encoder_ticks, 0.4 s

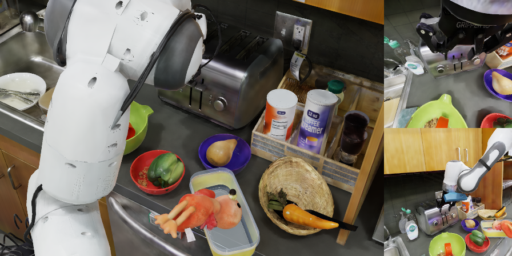R joints -23 17 54 -125 -37 153 58, 545 330 187, 35 14 -93, 3 -99 -14, 64. Camera -175 -479 978, 50 54 -68, 73 -68 0
1792,2237,2665,625,1627,3784,2704,64

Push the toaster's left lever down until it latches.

1844,2295,2616,676,1578,3769,2737,4
